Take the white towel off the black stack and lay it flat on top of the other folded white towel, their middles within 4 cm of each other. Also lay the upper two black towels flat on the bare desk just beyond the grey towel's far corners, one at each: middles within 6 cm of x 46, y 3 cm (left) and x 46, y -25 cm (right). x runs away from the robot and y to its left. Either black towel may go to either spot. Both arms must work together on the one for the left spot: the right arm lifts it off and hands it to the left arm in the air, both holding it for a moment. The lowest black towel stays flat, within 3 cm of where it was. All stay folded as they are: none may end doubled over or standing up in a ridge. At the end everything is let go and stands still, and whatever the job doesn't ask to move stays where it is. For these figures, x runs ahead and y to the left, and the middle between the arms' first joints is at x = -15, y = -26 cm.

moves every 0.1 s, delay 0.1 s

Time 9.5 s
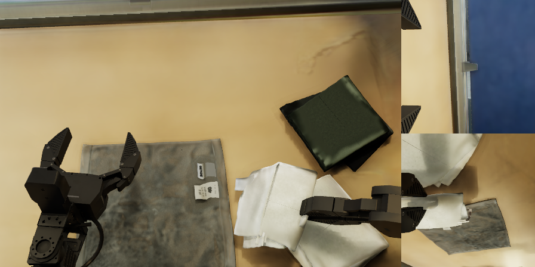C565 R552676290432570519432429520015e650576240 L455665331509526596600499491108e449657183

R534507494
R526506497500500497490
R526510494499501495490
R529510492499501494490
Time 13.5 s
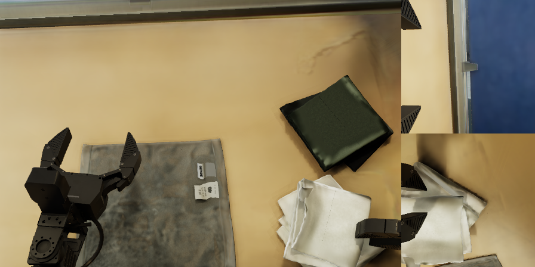C565 R576686284449585515419447524035e647562241 L455665331509526596600499491108e449657183

hold
R505489501500501500500
R511479501501503501500
R511479505502507502491
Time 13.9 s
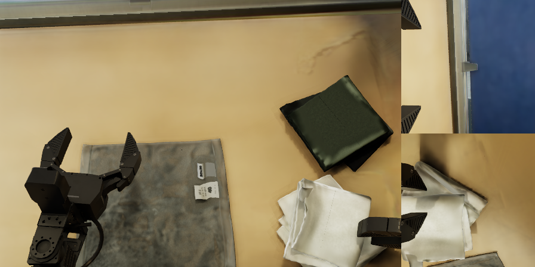C565 R578682284449584516420446525035e646559240 L455665331509526596600499491108e449657183

R509483508502510503491
R504486511502513504493
R502489515503515504500
R499490515503516505500
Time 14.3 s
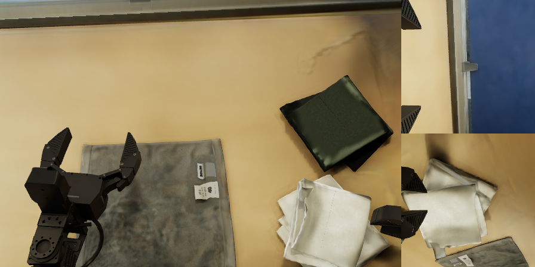C565 R580676290448581529428441537027e644552236 L455665331509526596600499491108e449657183

R499490515503517506500
R499491515503517506500
R499491515503516505500
R499494519503515505500
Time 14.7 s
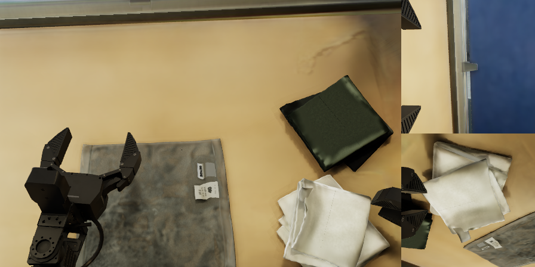C565 R580672298452574547446433551027e646553233 L455665331509526596600499491108e449657183

R499496523503515505500
R501501529502514504500
R502505529501511503500
R502504525501507502500
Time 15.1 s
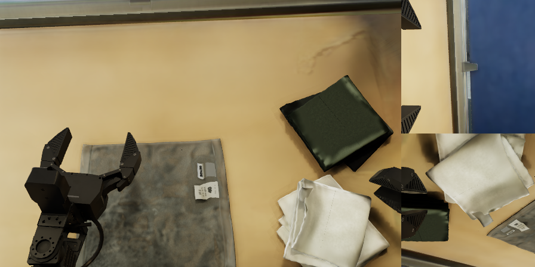C565 R581673309458571556458430558027e648560232 L455665331509526596600499491108e449657183

R502504519501505501500
R503505518500504500500
R503506515500504500500
R503504514501503500500
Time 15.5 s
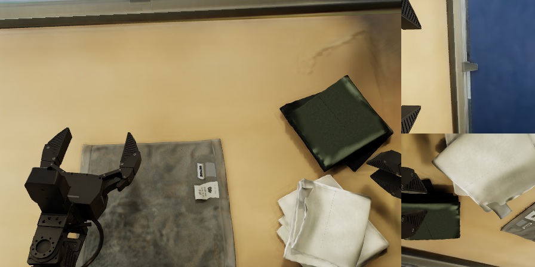C565 R582674315461571559461429559027e650566232 L455665331509526596600499491108e449657183

R502504509500502500500
R502503509
R502503508500502500500
R502503507
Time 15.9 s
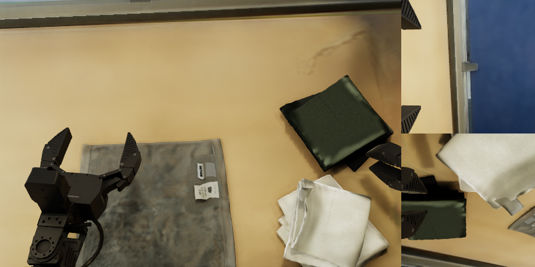C565 R583675319463571560463429560027e651570233 L455665331509526596600499491108e449657183

R501503507500502500500
R501502506
R501501503
R501501501
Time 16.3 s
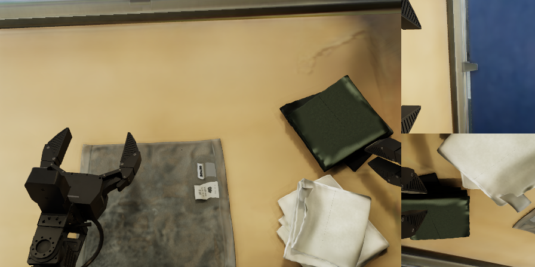C565 R583676321464571560464429561027e651573233 L455665331509526596600499491108e449657183

hold
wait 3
R499506505
R498511510
R498508508
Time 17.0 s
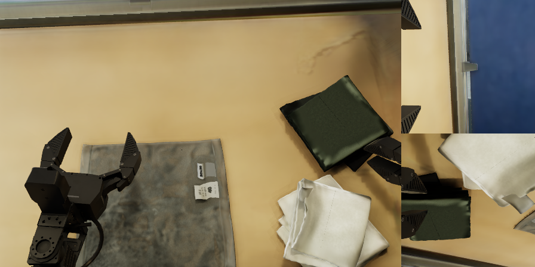C565 R583679322464571560463430561027e652576233 L455665331509526596600499491108e449657183

R497507507
R497508507
R497508506
R498506505
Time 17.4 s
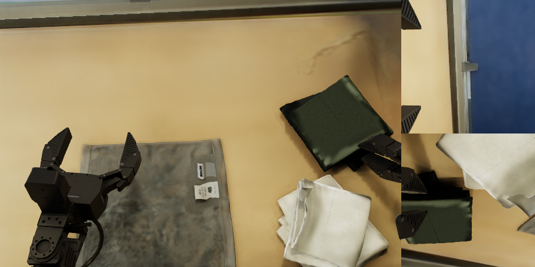C565 R582682325464571560463430561027e652584232 L455665331509526596600499491108e449657183

R497506504
R497506504
R497505503
R498505504
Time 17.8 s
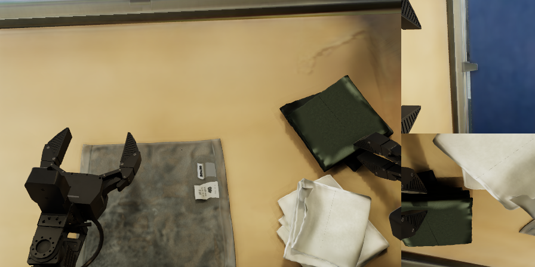C565 R581684327464571560464430561027e652590232 L455665331509526596600499491108e449657183

R498505503
R499502502500500500473
R500502500500500500473
R500502499500500500480
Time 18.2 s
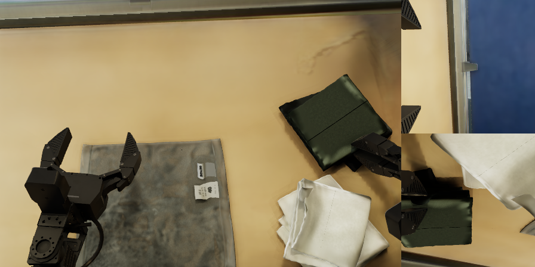C565 R580684328464570561464429560012e652592231 L455665331509526596600499491108e449657183

R500502499499500500488
R501502498499500500488
R501502498499500500489
R501502498
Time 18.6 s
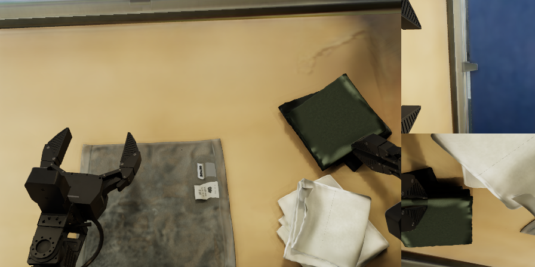C565 R580684328464570561464429560012e652592231 L455665331509526596600499491108e449657183

R501502499
R500502499
R500502499
R501502499
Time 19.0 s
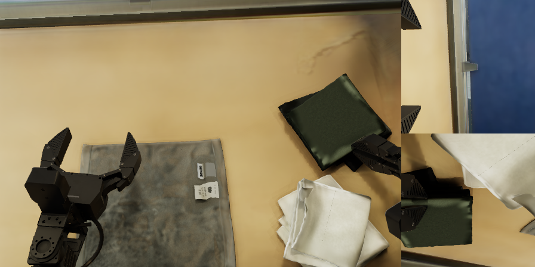C565 R580684328463571561463429560012e652592231 L455665331509526596600499491108e450657183

R501502499
R501502499
R500502499
R499487499500499500490 L503500499498500494460
R497472499500498500490 L507499498496501488460
R496467502501497500490 L505496499497501489460e491499503
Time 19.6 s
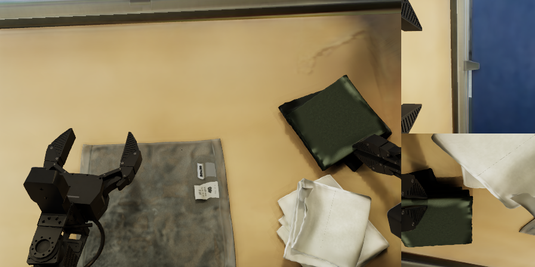C565 R580681327463572559463430561011e652588232 L457665330512529595599489490091e450657184

R489466505501495500490 L504495500497500489464e485498503
R485465505501493500491 L505498499496501488481
R485468506502493501492 L505498499497501490490
R479475508500493501492 L504497499497500490500
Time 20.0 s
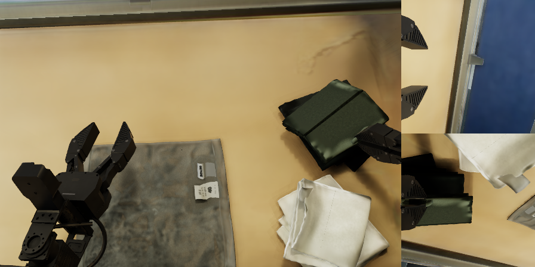C565 R576669328458571556459430558009e652582233 L459664330518531593596473490056e447657185

R471480509499493500492 L506497499496500487500e489499503
R472480511501494502492 L504496500497500489500e481497502
R470486510500496502492 L502500499497501491500
R467491512499497501492 L505500499496501489500
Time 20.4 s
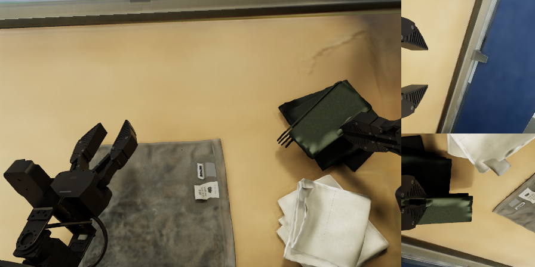C565 R566665329455574549452433557009e650594234 L463663329525532591590456491055e445657186

R459490512500496503492 L504499499496500489500e492499503
R460491512500496503492 L503498500497500489500e486497501
R461493512499496502492 L504501498496501489500
R461493512499496502492 L505501498495500489500
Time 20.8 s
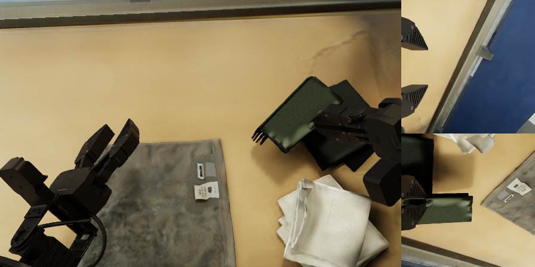C565 R549664333451575544450434557009e643615239 L466663328532533589579439493055e442656187

R475493509 L501499500498499494500e489497500
R475494507500498502492 L502499500498500493500e484495499
R470497508498497500492 L506503497496501490500
R461496509498496501492 L507502498496501489500
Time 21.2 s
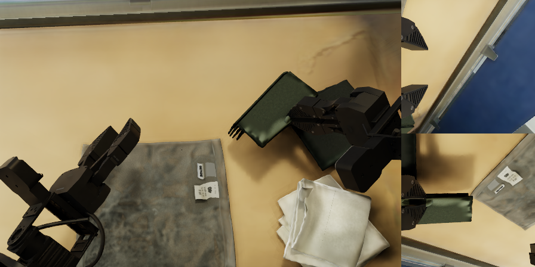C565 R538664336448576539449436557009e635623246 L468662328537532587571429496055e440656188

R476494509 L502500500498500494500e491497501
R477495508500498501491 L502499500498500494500e487496501
R471497509498498501491 L506501498496501490500
R461496509498496502492 L507502498495501488500
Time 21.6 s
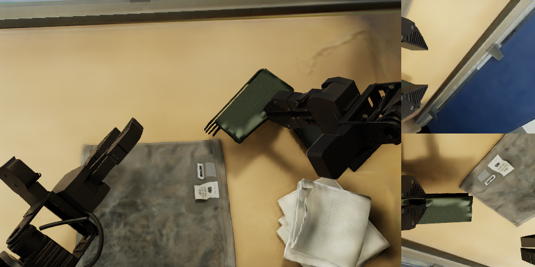C565 R529664338447576536448437557009e627627253 L469662327541530586563422498055e438655188

R476496507 L503501500497500494500
R477496507500498500492 L502500500498500494500e492497500
R471498509498498500492 L505498499497501490500e490497500
R461496509498496501491 L506502497496501489500
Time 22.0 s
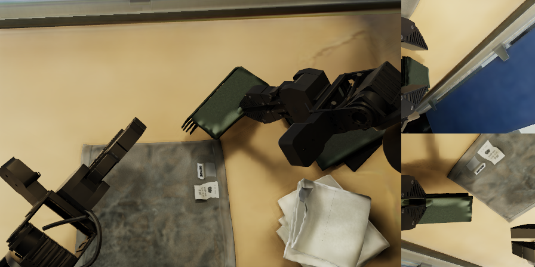C565 R518664340445577532446438557009e618630260 L471661327546528584552415501055e438655188

R477496507 L504502499497500494500
R480495507500498501492 L503502499497500494500
R479497507499498501492 L505499499498501492500e494498500
R475496506 L504500499498501493500e492497500
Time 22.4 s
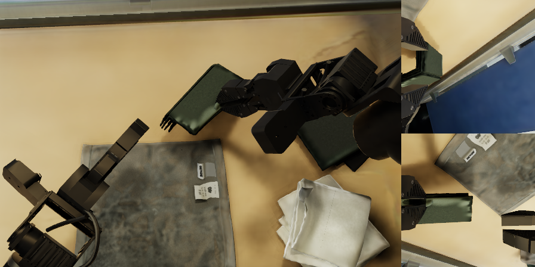C565 R507664343443577528444439556009e609631266 L473661327550526583541409504055e437655188

R480497506499498500492 L504502499498501494500
R484497505 L503502499498500495500
R488496504 L502501499498500496500
R493497503 L505500499497500492500e496499500
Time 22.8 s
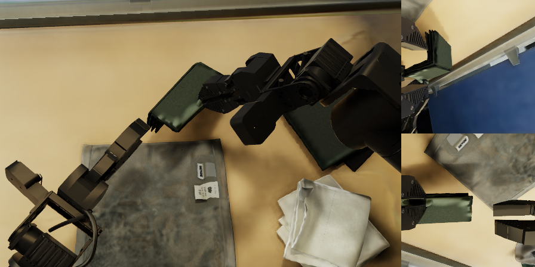C565 R501664344443578526443440556009e604630269 L474661326552525582536407506055e436655189

R498498502 L507500499496501488500e496499500
R500498502 L507502498496501489500
R500497502 L506501498496501490500
R500497502 L508499498496501488500
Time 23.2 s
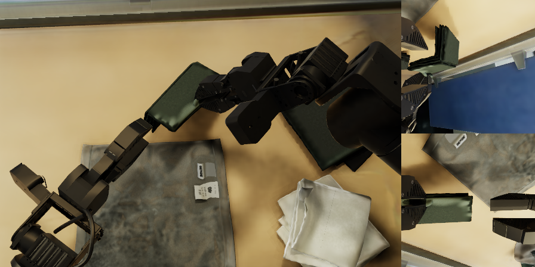C565 R501664344443578526443440556009e603630270 L477660325557519580518402511055e436655189

R500497502 L507500499496501489500
R500498502 L505501499497501494500e497499500
R500498501 Le495498500
hold
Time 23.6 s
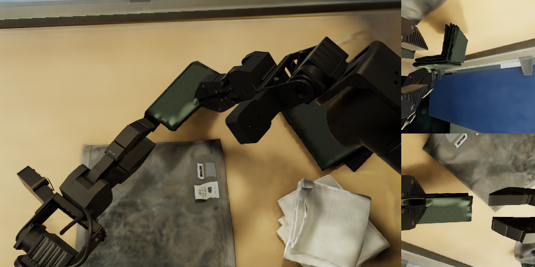C565 R501664344443578526443439556009e603630270 L478660325559518579511402514055e436655189

hold
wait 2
L507504507500500500493
L512507514500500500493
L511505513500500499494
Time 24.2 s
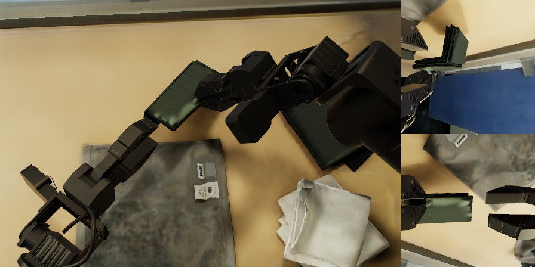C565 R501663344443578526443439556009e603630270 L481662328559518579511402514050e437656191

L508504511
L507505510e497501508
L507504509e495500508
L507504507
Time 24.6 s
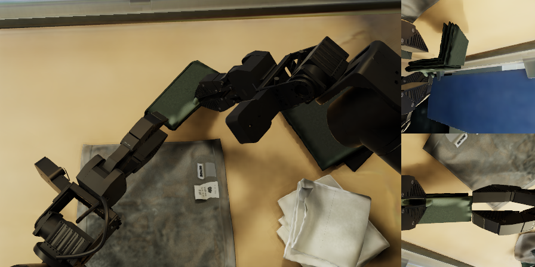C565 R501663344443578526443439556009e603630270 L484663331559517579510402514049e437657195

L505502506
L504501506
L504501507
L504502507
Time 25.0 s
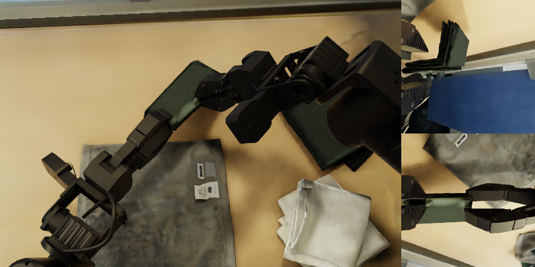C565 R501663344443578526443439556009e603630270 L486664333559517579510402514049e437657197

L503502506e495499505
L502501504500499500460e494498503
L501500501501500501460
L501500500500500501460
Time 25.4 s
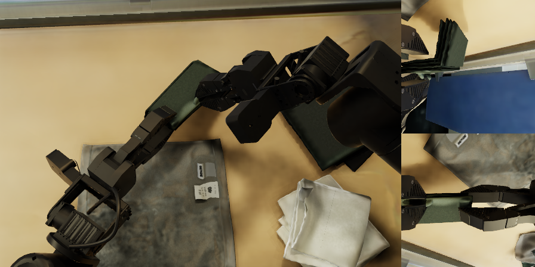C565 R501664344443578526443439556009e603630270 L487664335558517579510401513020e436657198

L500502500500500501478
L500503500499500500482
L500504500499500500482
L500503500499500501482
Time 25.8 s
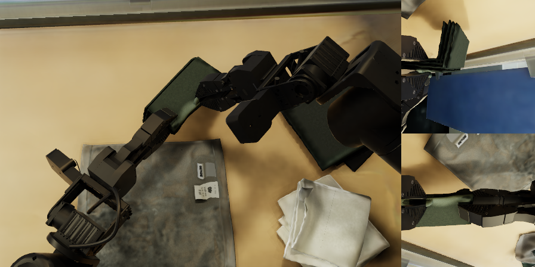C565 R501664344443578526443439556009e603630270 L487664335558517579510401513019e436657198

L500503500
L500503500
L500502500
L500502500
L500502500
L500502500
L500502500
L500502500
R499500500499499501531 L500502500
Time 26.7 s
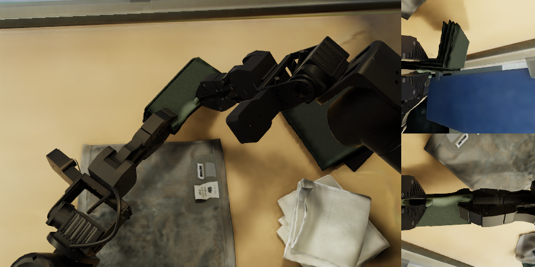C565 R501664345443578526443440556009e603630270 L487664335558517579510401514019e436657198

R499500500499499501532 L500502500
R501501501500500499526
R505504502500501499510 L500496500
R503503500 L500496500
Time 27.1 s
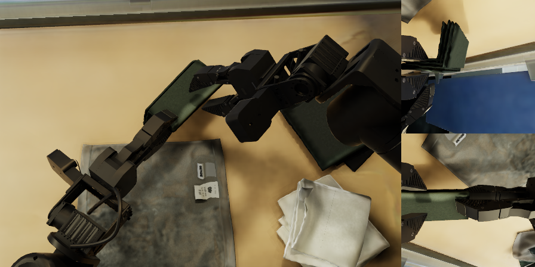C565 R500663344442577526443439555038e603630270 L487665335558518579511402515019e436657198

R502503500 L500497500
R501502500
hold
R511502495 L484499503500497500490
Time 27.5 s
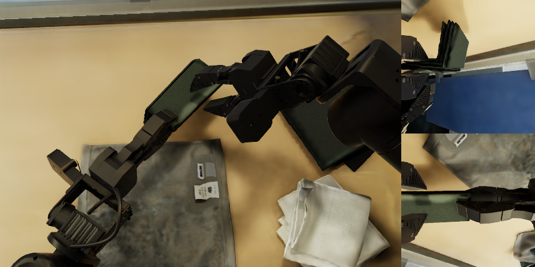C565 R501663344442577526443439555039e605630269 L487665335558518579511402514019e436657198

R521503490501501499500 L469499506499494500490
R526502489502502499500 L461499508499493501490
R517501491 L473500506499495501490
R520503493503503500488 L472501506499495501490
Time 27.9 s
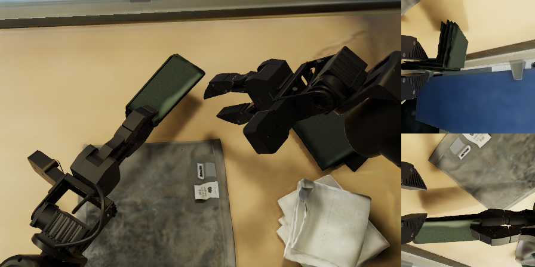C565 R509664340443578527443439555039e612631264 L475664337552518583509402516019e434656197

R526504494504505500488 L467501506498494501490
R532507492505505499490 L460501508498492501490
R522504494504503500500 L473501505499495501490
R523506494503504500500 L473502505499495501490
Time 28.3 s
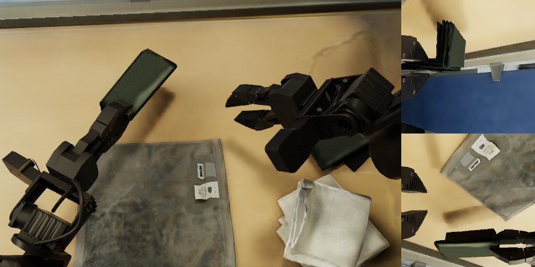C565 R519666338445576535447436555027e621630257 L463663340545520587508402518019e432655197

R529506495505505500500 L467501506498494501490
R535509494505506499500 L461500508498492501490
R525507495503504499500 L472499506499495501490
R523506494503504499500 L473499506499495501490
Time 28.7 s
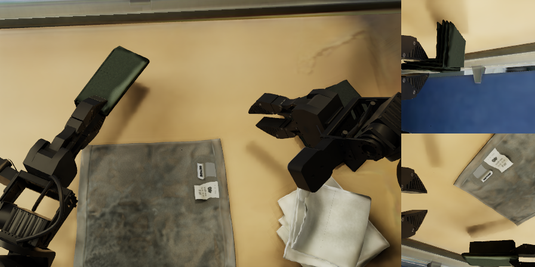C565 R531669336448573544451432554027e630628247 L450664342537522590507403521019e431654198

R528505494504505499500 L467499507499494501490
R534509493503505499500 L461499508499493501490
R524507495502504499500 L471499506499495501490
R522506494501503499500 L472499506499495501490
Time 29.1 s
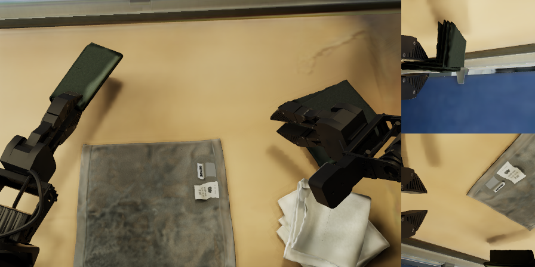C565 R541671334452572550453430555027e637623240 L438663345530524592506403523019e429654199

R522504493502503500500 L467499507499493501490
R529507494501504499500 L461498508498492501490
R519506494 L473498506499495501490
R520505495501503500500 L472498507499495501490
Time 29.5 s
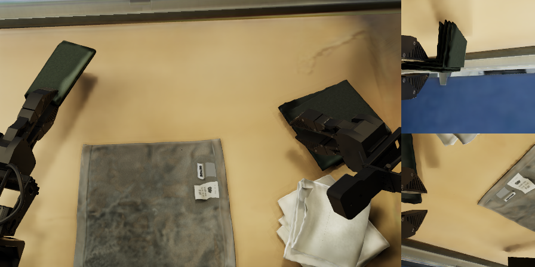C565 R549673332455572553455430556027e642618236 L427663347522526594505403525019e428653201

R523505494501503500500 L466501507499493501490
R525507492500503499500 L466499507499493501490
R526506492500503499500 L478504506499495501490
R530508491500504500500 L485509505499495501490
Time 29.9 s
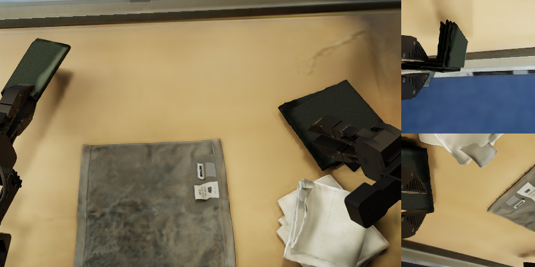C565 R558675330456570556458429556027e647609232 L416664349514527595504404527019e427654203

R529508492500504499500 L503515502499496500490e514507502
R525508492499503499500 L520517499
R521506492 L532514498
R522506493500502499500 L534513497
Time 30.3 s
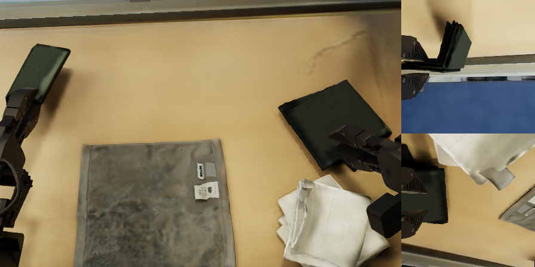C565 R569677327459570558461429558027e651597231 L420670349510528595503404528019e433656202

R522506494500503498500 L537513496
R519506494 L536513496
R517506493499501500500 L534516496
R517506494499502500500 L533519497e508502494
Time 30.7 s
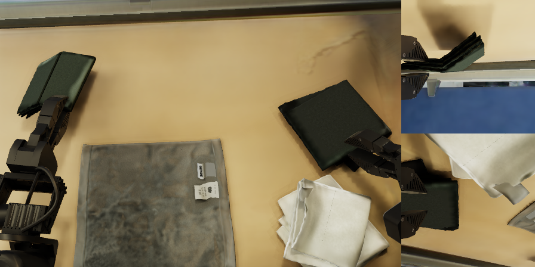C565 R577679325461570560463429560027e652585233 L435676348510527596503404527019e440658200

R517506495 L530522497e503500495
R517505495499502499500 L527524497
R518505495 L522524497
R516505495500502499500 L518523497
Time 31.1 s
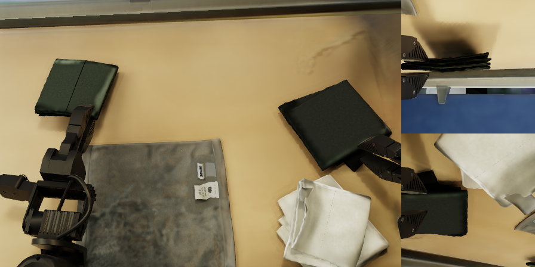C565 R584681323463571560464429561027e652579234 L445684347511527596503404527019e442659199

R510504497 L509514498500500500516e496499500
R504502498 L503507499499500500516e492498500
L501502500499501501514
L502501500500501500506
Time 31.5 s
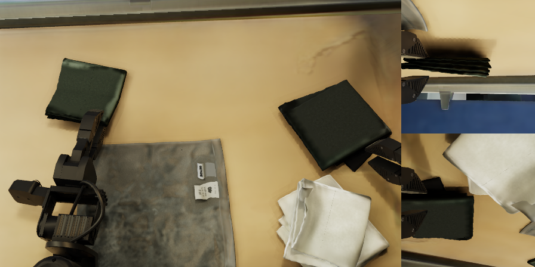C565 R585682323464571560464430561027e651577234 L446687346511528595503404528032e442659198

hold
hold
hold
hold
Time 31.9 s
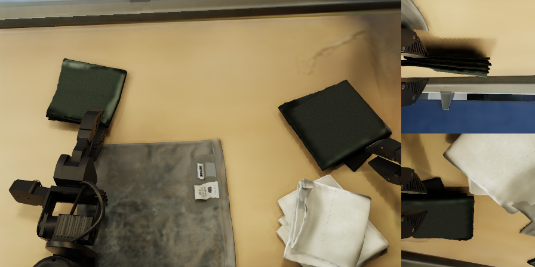C565 R585682323464571560464430561027e651577234 L447687346511528596503404527033e442659197

L499496489
L498491478499500500500
L496482474496500501500
L496474477495499501500
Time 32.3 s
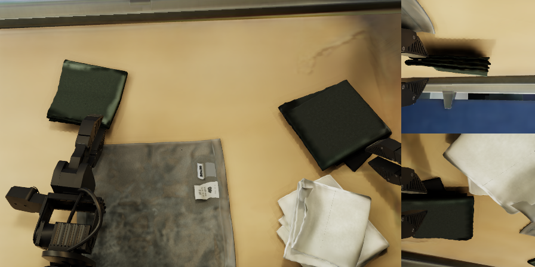C565 R585682323464571560464430561027e651577234 L446682339511532594504405532033e440657192

L496466482496499501500e485490483
L497469485495500501500e484491488
L499473489496501501500
L498478492497500500500
